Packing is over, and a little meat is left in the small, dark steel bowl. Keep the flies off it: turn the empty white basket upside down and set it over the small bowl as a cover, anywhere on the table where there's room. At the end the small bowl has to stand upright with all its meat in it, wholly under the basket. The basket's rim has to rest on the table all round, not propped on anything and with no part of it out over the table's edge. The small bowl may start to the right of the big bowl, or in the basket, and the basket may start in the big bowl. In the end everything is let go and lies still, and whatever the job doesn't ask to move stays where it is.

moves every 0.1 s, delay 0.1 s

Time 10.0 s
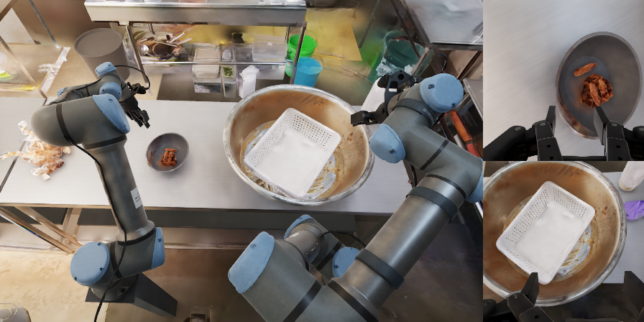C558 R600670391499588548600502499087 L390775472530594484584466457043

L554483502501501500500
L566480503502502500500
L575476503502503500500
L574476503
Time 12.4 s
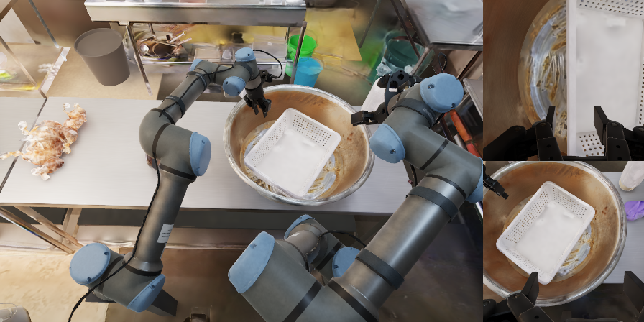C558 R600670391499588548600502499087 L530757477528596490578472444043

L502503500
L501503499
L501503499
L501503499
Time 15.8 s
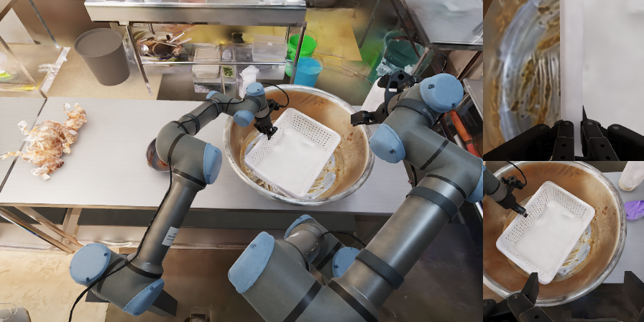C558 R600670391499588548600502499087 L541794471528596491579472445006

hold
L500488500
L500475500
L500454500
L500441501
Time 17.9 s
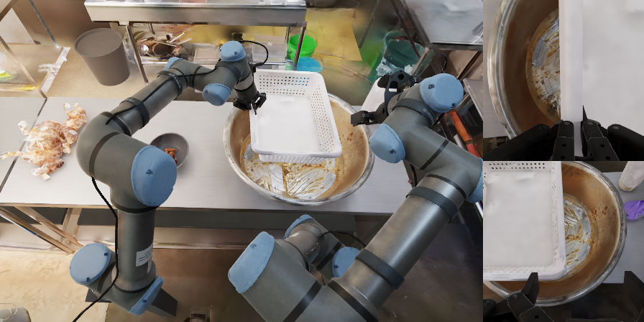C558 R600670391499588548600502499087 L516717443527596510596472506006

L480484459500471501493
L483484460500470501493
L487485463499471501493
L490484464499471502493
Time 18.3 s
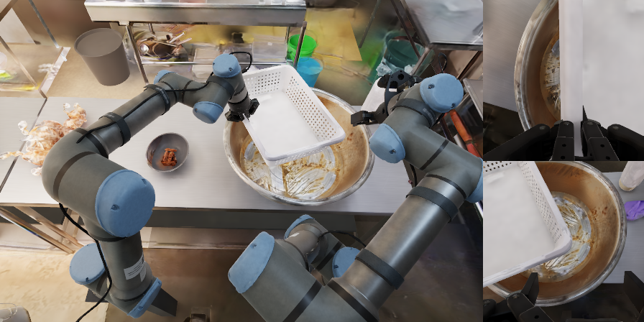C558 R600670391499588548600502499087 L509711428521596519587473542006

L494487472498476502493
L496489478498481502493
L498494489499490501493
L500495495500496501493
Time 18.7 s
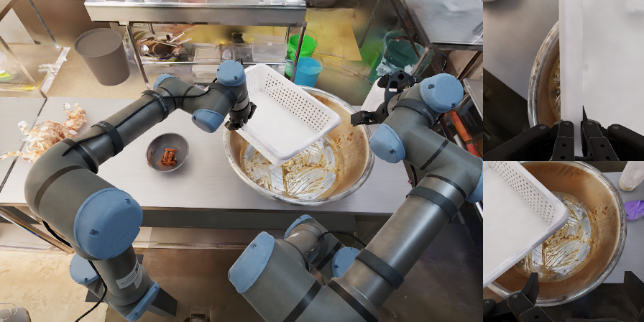C558 R600670391499588548600502499087 L506707417512597521570477567006

L501498500
L502499500
hold
hold
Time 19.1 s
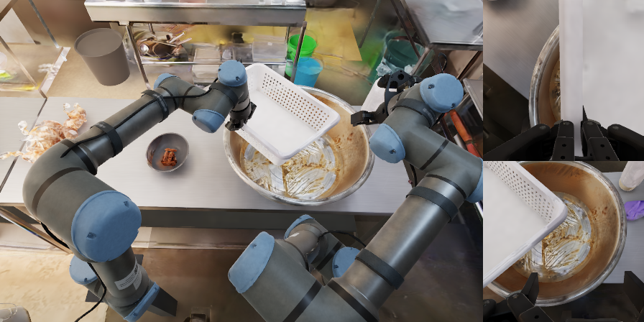C558 R600670391499588548600502499087 L506706417511597522570477567006

hold
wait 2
L499496496499494501493
L499493491497489502493
L499487485494480504493
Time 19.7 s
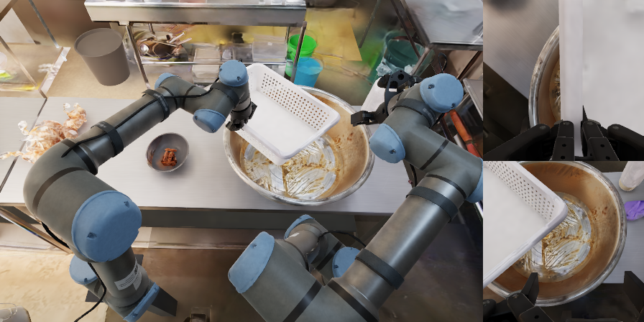C558 R600670391499588548600502499087 L506706416510597521568478570006

L500483483492476505493
L501481485490473506493
L502481488489474506493
L503481493487474506493
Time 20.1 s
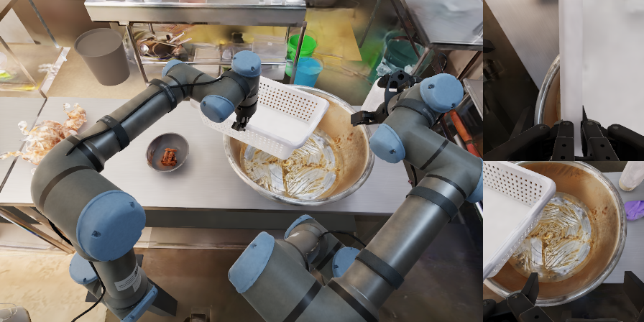C558 R600670391499588548600502499087 L506699411498599512545490589006

L503482496487475505493
L502483501486475503493
L501483504486474503493
L499484509485474501493
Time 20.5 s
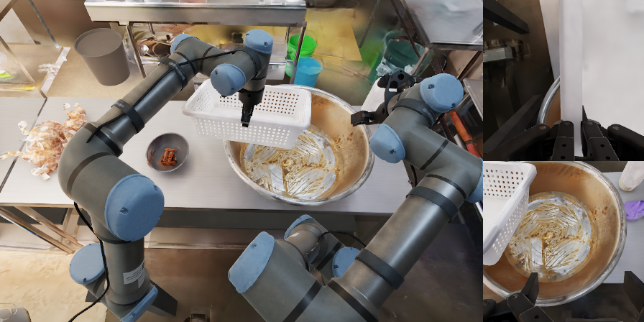C558 R600670391499588548600502499087 L508693410492599493514508599006

L499486511485474500493
L496487515485474498493
L495488516485474498493
L491489519485475497493
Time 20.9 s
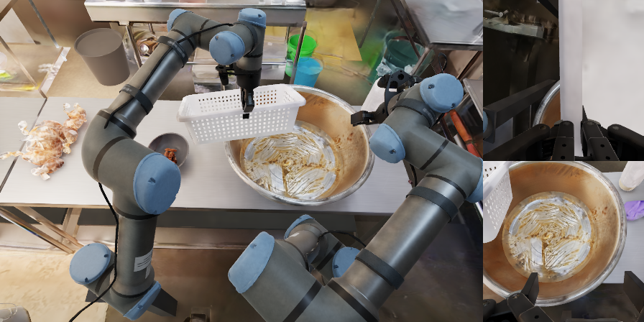C558 R600670391499588548600502499087 L507687414499596473482527595006

L490491521486475496493
L486492523487474494493
L484494524487474493493
L480495525487474492493
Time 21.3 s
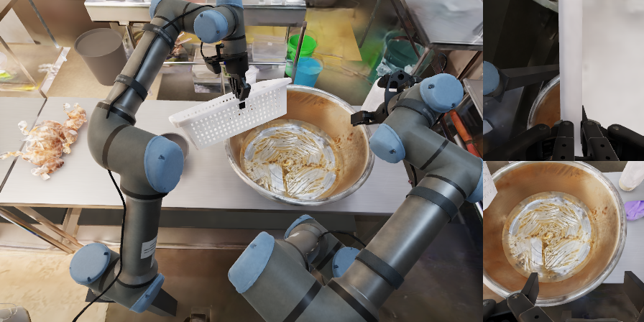C558 R600670391499588548600502499087 L503684422516590459456544578006

L479495525488474491493
L475497524489474490493
L472496524490474489493
L468499524491475488493
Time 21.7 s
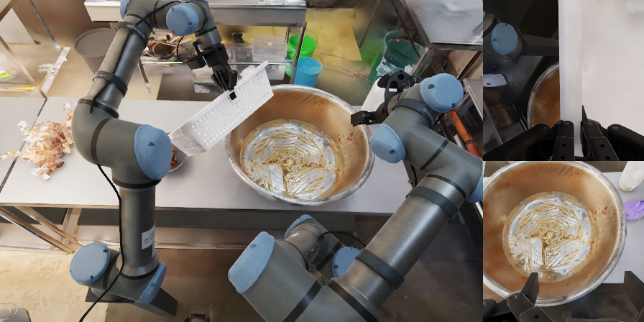C558 R600670391499588548600502499087 L495683431541580455440560553006

L467500524492475487493
L463502522493475486493
L459503521494475485493
L454506520495477484493
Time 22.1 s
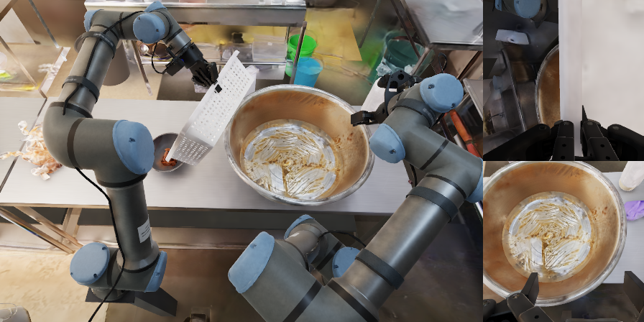C558 R600670391499588548600502499087 L483683439566566465439575526006

L450508520495478483493
L445513519495482481493
L441516518496484480493
L437520517497489479493
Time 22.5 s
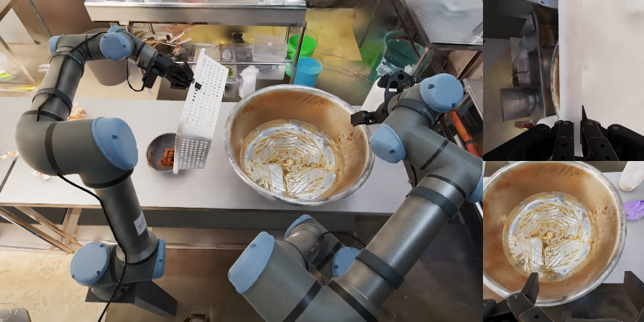C558 R600670391499588548600502499087 L464687446586547482453588506006

L435525518497491478493
L436531518498496477493
L438534518499497477493
L447540515500499477493
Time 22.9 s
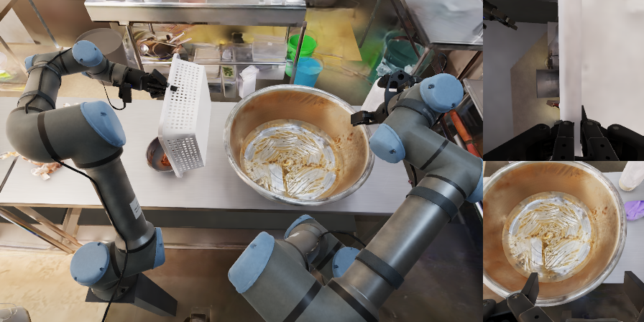C558 R600670391499588548600502499087 L438698453598517489483599500006

L456544513499499478493
L469550509499500479493
L475553507499500481493
L484555503499500483493
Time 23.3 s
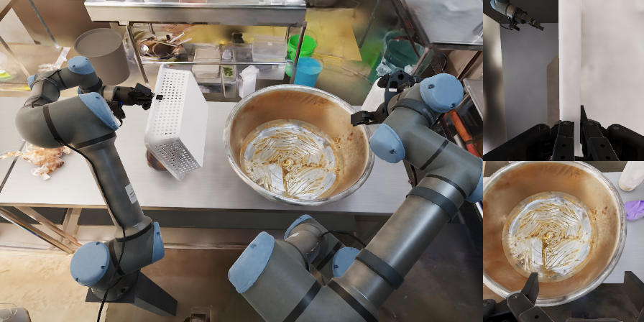C558 R600670391499588548600502499087 L425716457599490490510600500006

L489556502499500485493
L491554501499500487493
L490552501500500489493
L489546500500500492493
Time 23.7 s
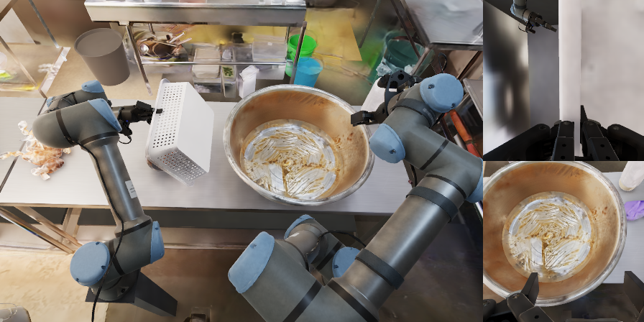C558 R600670391499588548600502499087 L421733457596475490525597500006

L489543500499500493493
L489538500499500494493
L489535500499500494493
L491527500500499496493
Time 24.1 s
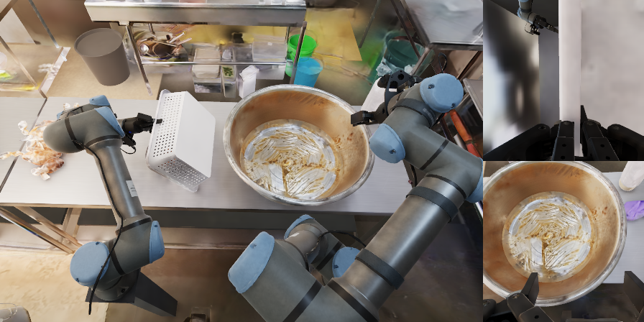C558 R600670391499588548600502499087 L418749457594467489533594500006

L492521500499499497493
L496512500
L500500500500500500493
L500500500
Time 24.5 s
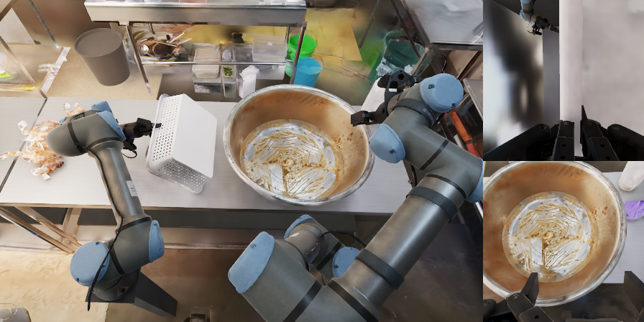C558 R600670391499588548600502499087 L416755457593464490536593500006

L501498500
hold
hold
L489504500
L479510500
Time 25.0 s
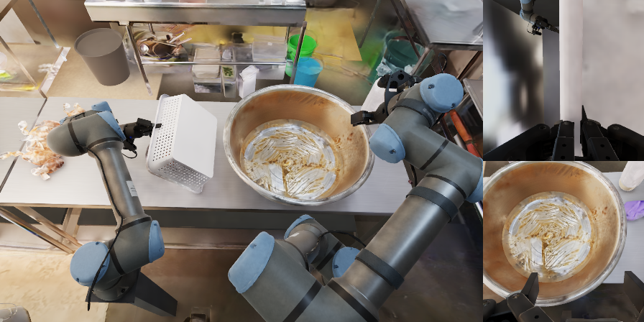C558 R600670391499588548600502499087 L416755457593464490536593500006

L470517501500500503493
L470522501499500506493
L470525501499500510504
L470526501500499512500
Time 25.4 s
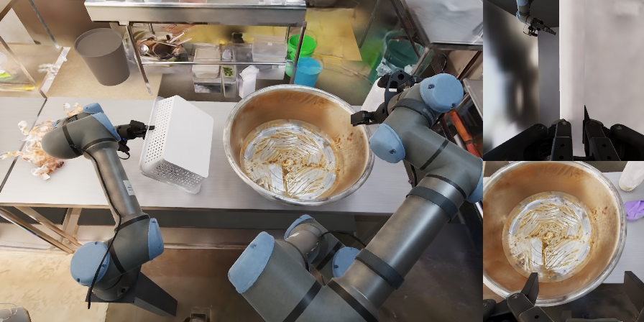C558 R600670391499588548600502499087 L406761457594469490531595499012

L472527501501499513504
L473528502501499514500
L475530501500498513509
L476530501500497512506
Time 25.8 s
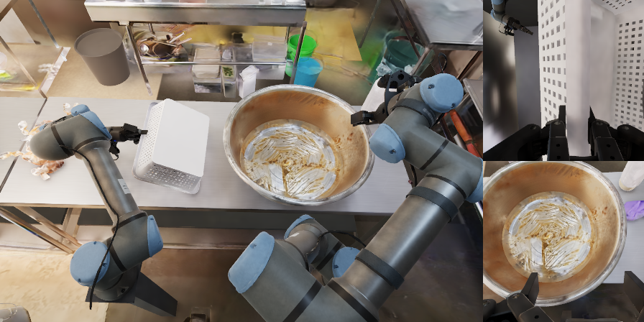C558 R600670391499588548600502499087 L396771457598485490515599500022

L479528501500496510521
L481526501500497509517
L486521501500497508535
L489517501500498506523
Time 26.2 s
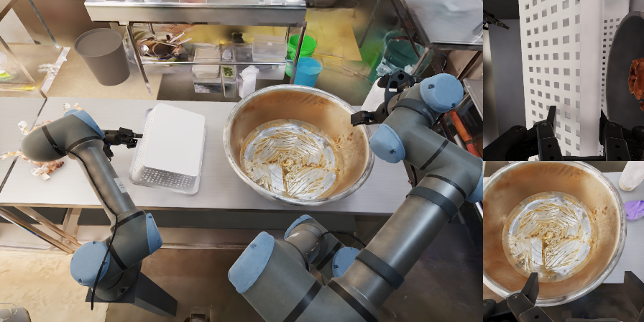C558 R600670391499588548600502499087 L388783458600499494501600500046

L495507500500498505540
L498502500500498503528
L500499499500499502522
L499499501500500501512
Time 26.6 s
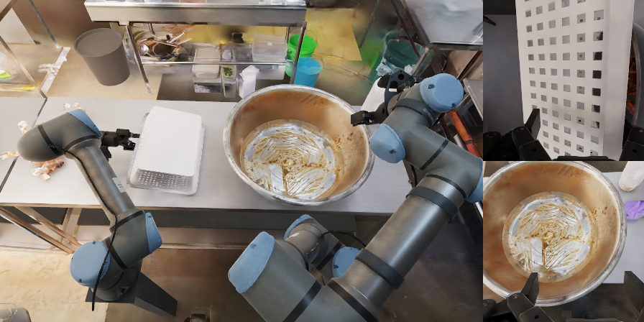C558 R600670391499588548600502499087 L388785458600504496496600500081

hold
hold
hold
hold
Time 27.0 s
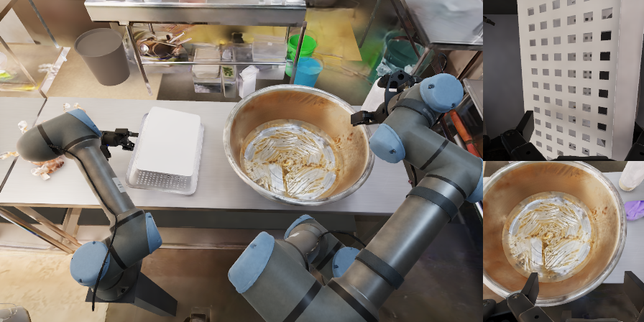C558 R600670391499588548600502499087 L387785458600504496496600500087

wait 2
L498506500500499501500
L495513500500499503500
L495519500500498504500
L496520500500499505500
L496520500500499505500
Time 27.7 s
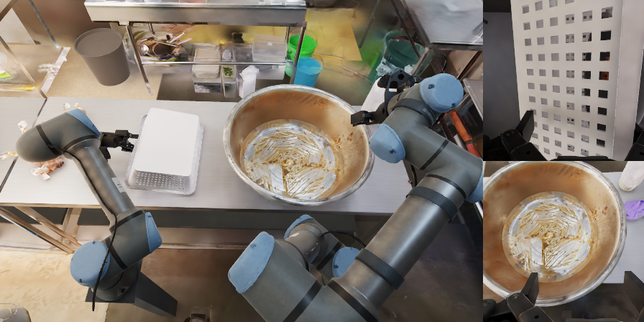C558 R600670391499588548600502499087 L386790458600509498491600500087

L494519500500499506500
L494517500500499506500
L495516500500500506500
L496514500501500506500
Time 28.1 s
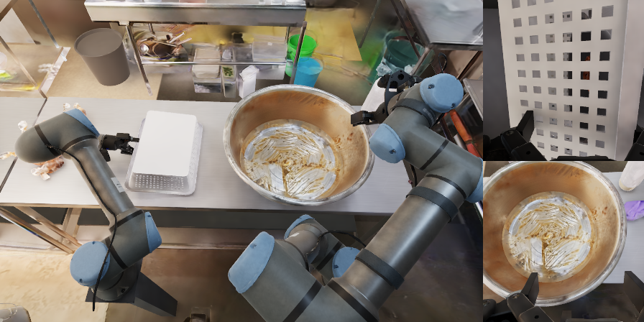C558 R600670391499588548600502499087 L384796458599515499485599500087

L496514500501500507500
L496511499500500508500
L496510500500500508500
L497507500500500509500
